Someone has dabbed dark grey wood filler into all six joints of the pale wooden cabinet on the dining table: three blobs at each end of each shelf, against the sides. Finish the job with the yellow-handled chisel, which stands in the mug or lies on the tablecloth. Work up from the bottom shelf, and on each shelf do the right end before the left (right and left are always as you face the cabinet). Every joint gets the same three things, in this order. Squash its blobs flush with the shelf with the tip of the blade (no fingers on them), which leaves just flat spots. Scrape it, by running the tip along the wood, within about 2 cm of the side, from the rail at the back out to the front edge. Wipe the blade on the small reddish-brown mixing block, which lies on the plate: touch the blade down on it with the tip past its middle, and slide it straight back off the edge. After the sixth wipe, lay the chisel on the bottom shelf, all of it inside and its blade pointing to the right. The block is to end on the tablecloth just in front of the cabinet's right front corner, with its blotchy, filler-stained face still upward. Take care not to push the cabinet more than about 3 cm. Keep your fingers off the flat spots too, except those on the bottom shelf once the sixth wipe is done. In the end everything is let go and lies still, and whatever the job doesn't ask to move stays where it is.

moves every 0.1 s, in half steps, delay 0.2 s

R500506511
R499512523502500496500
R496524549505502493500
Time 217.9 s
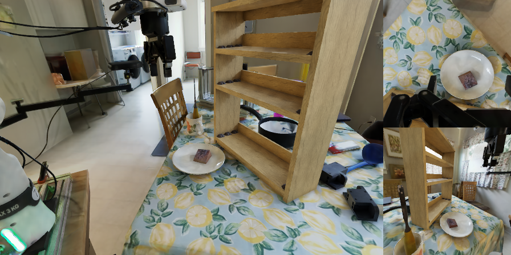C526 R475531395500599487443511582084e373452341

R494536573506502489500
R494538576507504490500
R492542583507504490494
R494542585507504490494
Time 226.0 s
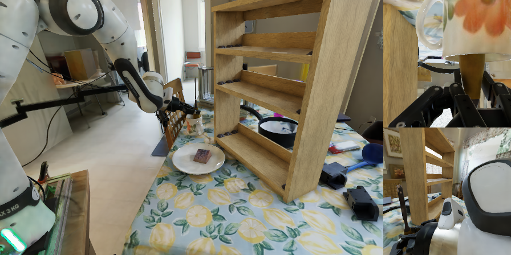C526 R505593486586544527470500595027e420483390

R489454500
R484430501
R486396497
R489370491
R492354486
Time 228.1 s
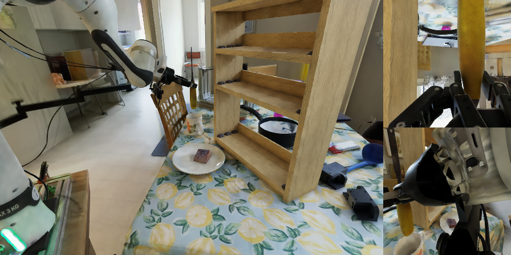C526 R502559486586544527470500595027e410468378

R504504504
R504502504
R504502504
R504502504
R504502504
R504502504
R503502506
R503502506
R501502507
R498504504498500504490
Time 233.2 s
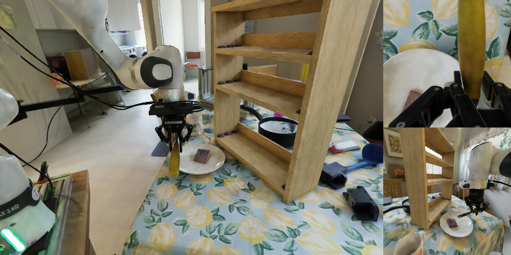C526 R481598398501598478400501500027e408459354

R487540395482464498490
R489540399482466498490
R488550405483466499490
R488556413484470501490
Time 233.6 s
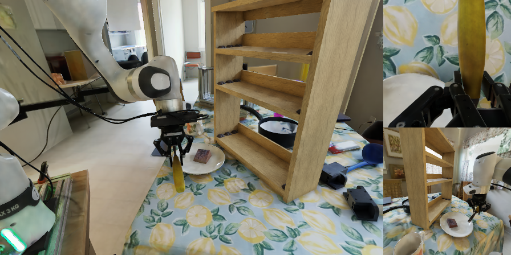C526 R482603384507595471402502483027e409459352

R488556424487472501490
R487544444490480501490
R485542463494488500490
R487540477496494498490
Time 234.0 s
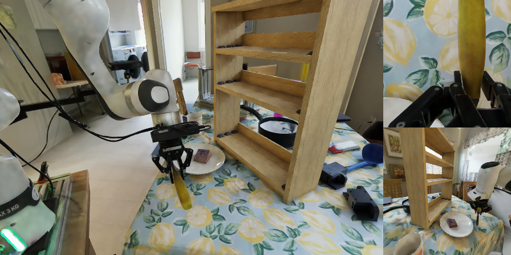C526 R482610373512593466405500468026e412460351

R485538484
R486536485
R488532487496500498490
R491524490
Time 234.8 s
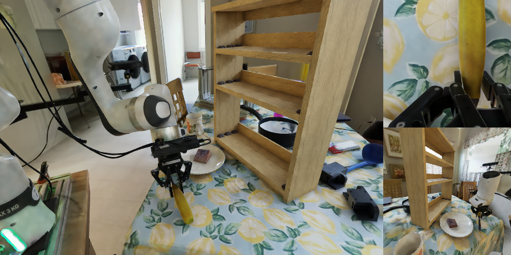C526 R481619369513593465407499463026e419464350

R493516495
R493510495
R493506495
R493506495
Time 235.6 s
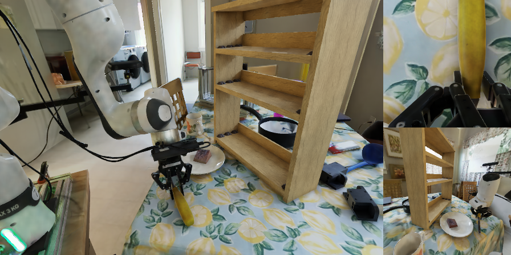C526 R481622369514592465407500463026e422465351

R493502495
R493500495
R493500495
R493500495
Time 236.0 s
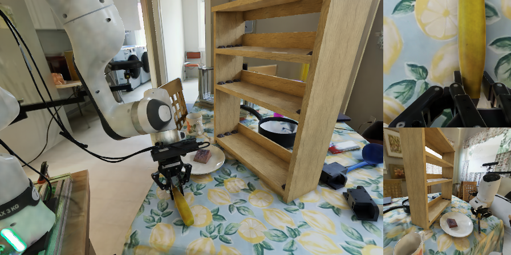C526 R481622369514592464407500463026e422466351

R493500495
R493500495
R493500495
R493500495500500500535
R493500495500500500535
R493500495499500501534
R496500498500500500525
R501498501500500500517
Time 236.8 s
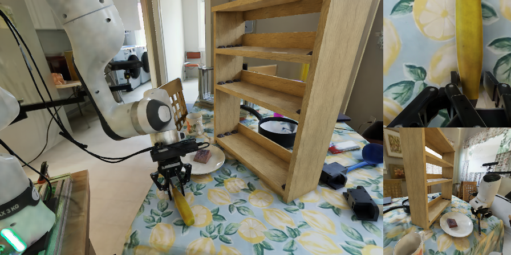C526 R481622368514592464407500463040e422466351

R506496503501498499508
R507494505
R507494505
R507494505
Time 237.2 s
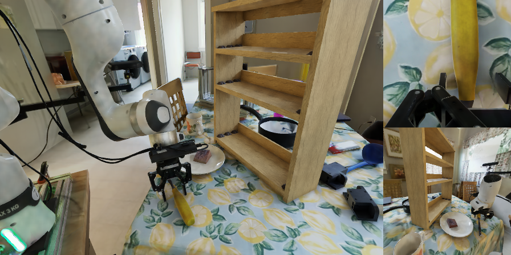C526 R480623368513592464407499464061e422466351

R507494505
R506494503
R504496502
R503496500
R501496499504500502500
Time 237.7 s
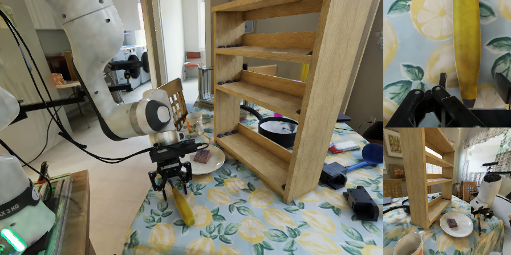C526 R480622368514592464407500463061e422465351

R500494497507500505500
R500486492519500509500
R501478486530502515500
R497472479539502519500
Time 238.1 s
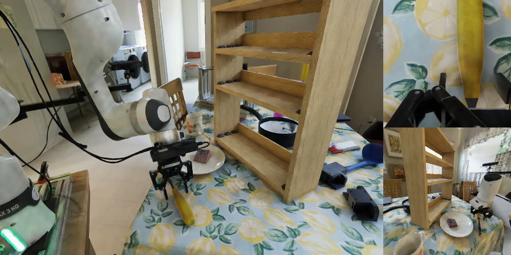C526 R481622369515593466407501463061e421465351

R495468474544500519500
R491474476547500519500
R490480477549498520500
R490486480549498520500
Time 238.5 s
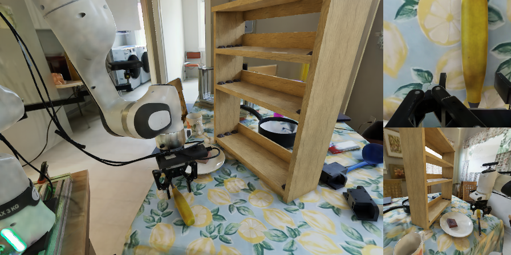C526 R483619367507598482407500464061e419463345

R491492484550498519500
R492494486552498521500
R491500490551498523500
R496500498556498525500
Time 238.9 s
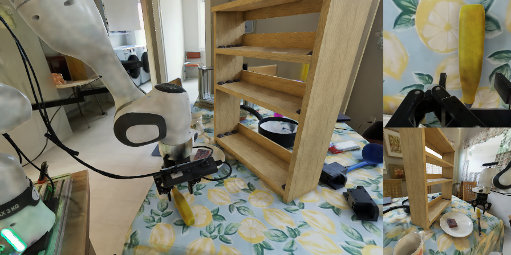C526 R484615362498600509407501464061e416462335

R505500506558498525500
R511498512563498524500
R515496513566498524500
R516492515566500524500
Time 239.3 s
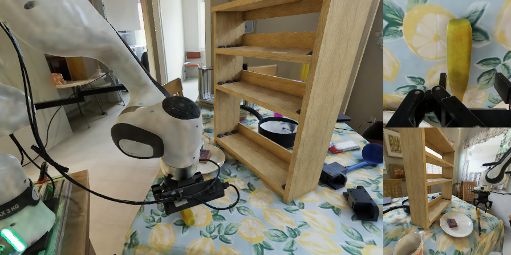C526 R483614357489596527407499464061e415463326

R519490518563500521500
R520490522553500516500
R520490522550500516500
R516488520550500516500
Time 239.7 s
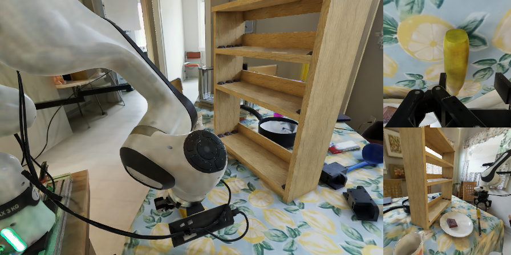C526 R483614353478583551407498463061e419471311

R516486518546502515500
R515488513542502513500
R515488511539502510500
R514488515532500508500
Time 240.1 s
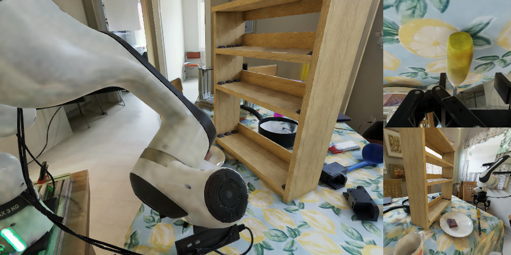C526 R484614353473572564407498463061e422478302

R512486519524500505500
R510486520520500504500
R506486519515500502500
R505484517515500502500
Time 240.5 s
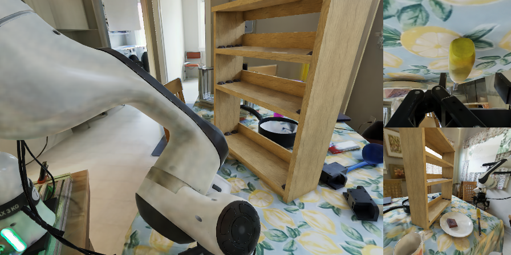C526 R485614352471565570407498464061e423483297

R505484517514500503500
R505488514513500502500
R504494510508500500500
R503498506
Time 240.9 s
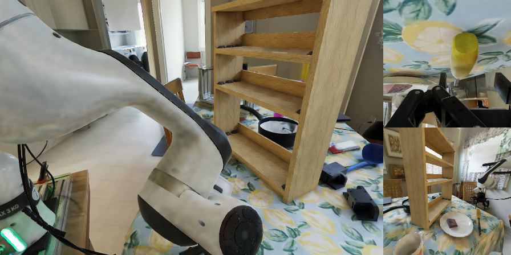C526 R486612354471562573407499464061e424484296

hold
hold
hold
hold
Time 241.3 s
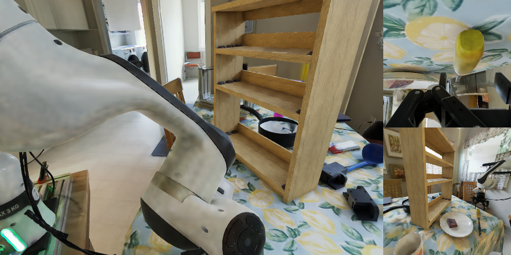C526 R486612355471559575407500464061e424485295

hold
R497508503
R497516506
R494532511497498500500
R494548517497496500500
R492558518
R495564518496496498500
R498554510494496497500
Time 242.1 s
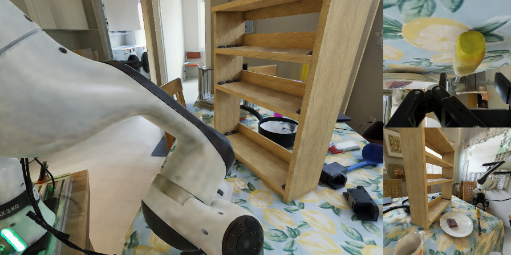C526 R485614357470558576407500463061e425487295

R501540501494496497500
R506528495493496495460
R506522492492498497460
R506520492492498497460
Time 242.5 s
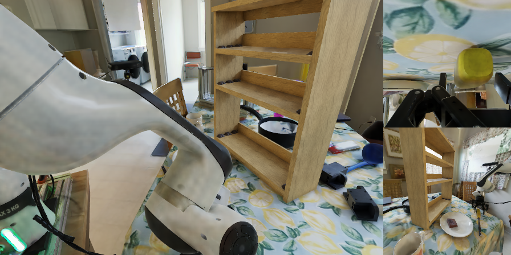C526 R484619359469557576407500462059e428490294

R505520493492498497460
R502516496493498498462
R500514497494498500469
R500514497494498500469
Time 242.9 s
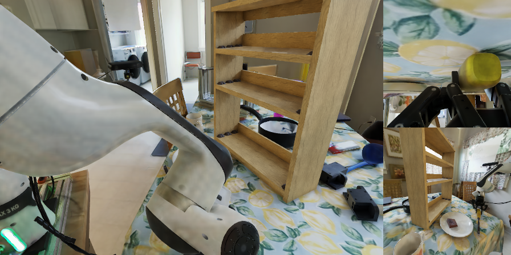C526 R485620359469558575408500462032e428491294

R500514497494498500469
R500514497
R500514497
R500514497
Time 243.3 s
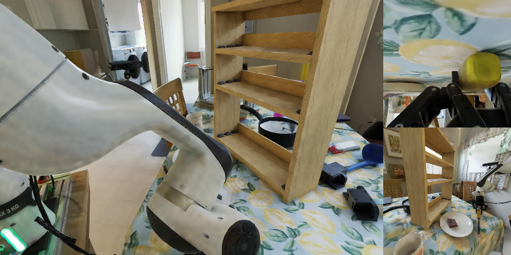C526 R485620359469559575408501461032e428490294

R500512497
R500500497
R500486497
R503450497493504501490
R506412500490508501490
R515382505482520501490
R518360511474530502490
R512362510466538504490
R507374510459542505490
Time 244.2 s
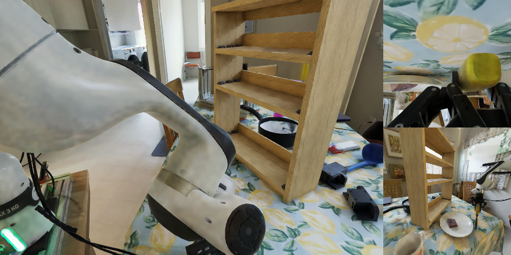C526 R490612359473561574406501465032e425485297

R502388509457546507490
R501398507456548505490
R503404503456548505490
R503408500454550507490
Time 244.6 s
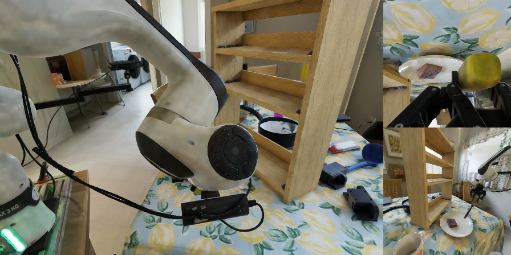C526 R496593363486571569401496484032e415468312

R502418496457546507490
R502428493462544505490
R493456490472532504490
R485480489481522503490
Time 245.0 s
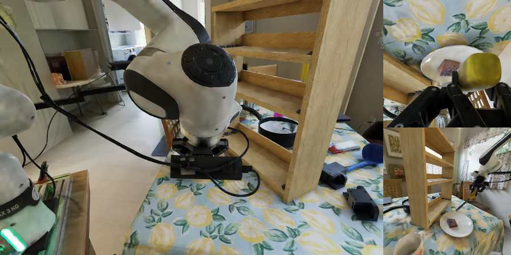C526 R501579365498582557400494505032e405458332

R481498491490516504490
R481506491497512506490
R485508492500510506490
R489506494501510504490
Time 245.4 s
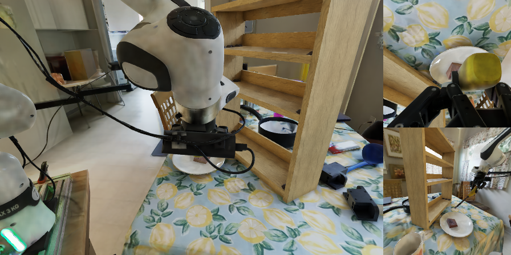C526 R502574365502587549401496513032e398455343

R490504495500508503490
R493500495
R496498498
hold
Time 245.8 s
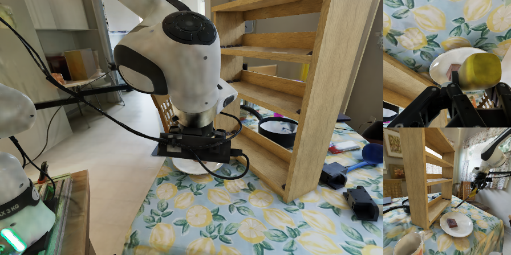C526 R500575364502587550402493516032e398455344

hold
hold
hold
hold
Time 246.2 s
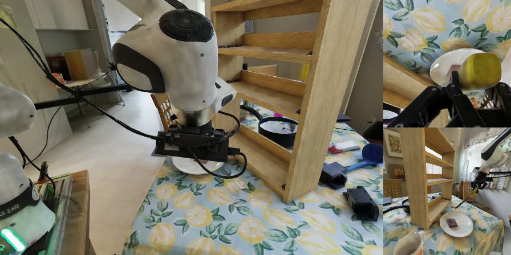C526 R500574364503588548402494517032e397455346

hold
hold
hold
hold
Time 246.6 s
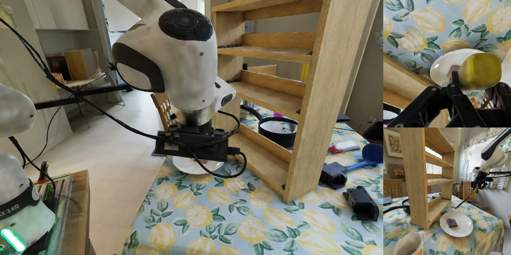C526 R500574364503588548402494518032e397455346

hold
R500502500501500501490e502500496
R501502499501506501490e500500497
R505504493499514501490e496500498
R506506489497524503490e490498501
R509506481494534503490e484496504
R512506475493542501490e479496506
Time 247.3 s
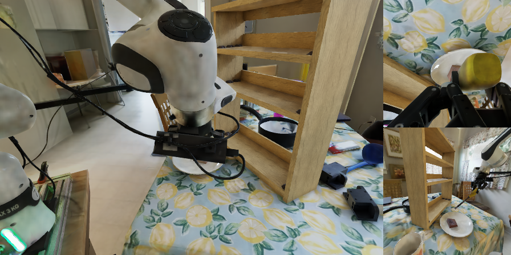C526 R499575363503587548402492521032e397455346

R511504471492548500490e471494510
R510500466492554500490e464494511
R507496464493560498490e457492510
R504490463496564498490e452492504
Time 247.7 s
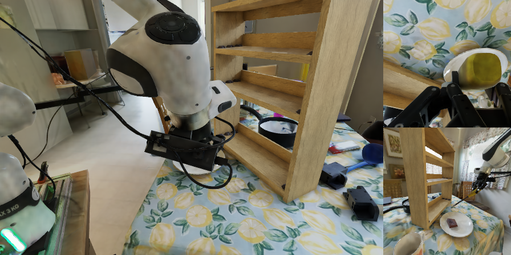C526 R501575360511588546409490539032e395454345

R500488465500566500490e449492498
R494486464503566500490e448492491
R491488467506566500490e448494482
R487492468508564500490e453494475
